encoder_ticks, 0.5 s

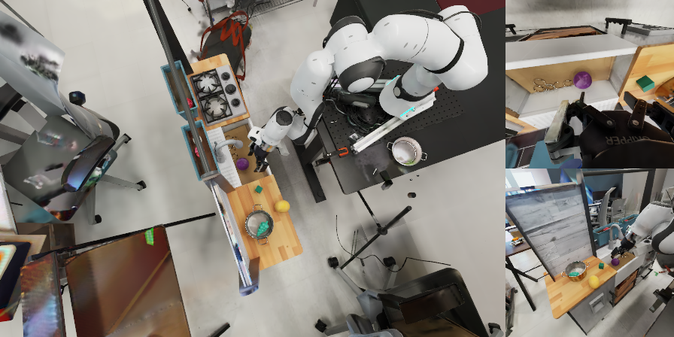R joints -11 71 4 -99 -41 198 32, 651 49 32, 42 21 -88, -4 98 21, 89. Camera 733 306 1244, -6 -19 -98, -96 29 0
1923,2860,2099,927,1580,4298,2411,89

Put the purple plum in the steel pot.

1918,2923,2082,971,1646,4353,2397,89
